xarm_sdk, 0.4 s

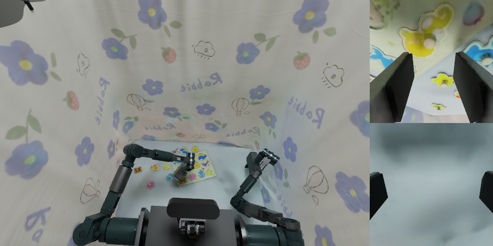R 422 -405 77, -4 5 -100, -100 0 4, 80. L 428 96 50, 30 32 -90, -82 57 -8, 34. Camera -71 21 1251, 62 3 -79, 5 -100 0
right.set_servo_cartesian([422.4, -404.9, 77.0, 177.7, 3.1, -90.0])
right.set_gripper_position(849)
left.set_servo_cartesian([427.6, 96.4, 50.2, -175.0, 25.6, -122.4])
left.set_gripper_position(361)

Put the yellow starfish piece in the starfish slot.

right.set_servo_cartesian([423.2, -403.7, 78.8, 177.8, 3.1, -90.0])
left.set_servo_cartesian([381.5, 124.2, 86.1, -175.0, 25.9, -122.4])
left.set_gripper_position(362)
